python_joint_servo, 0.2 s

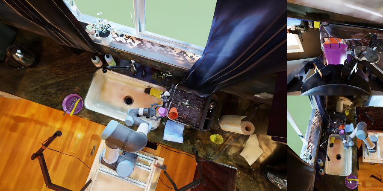R joints -189 -54 131 -113 -214 -39, 491 -147 98, 32 -89 33, 95 29 -13, 85. Camera 396 -20 1271, 15 5 -99, 30 -95 0
arm.servo_j([-3.291, -0.945, 2.287, -1.980, -3.729, -0.689])
arm.gripper.move(0.085)

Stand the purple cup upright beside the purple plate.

arm.servo_j([-3.296, -0.935, 2.286, -1.984, -3.732, -0.685])
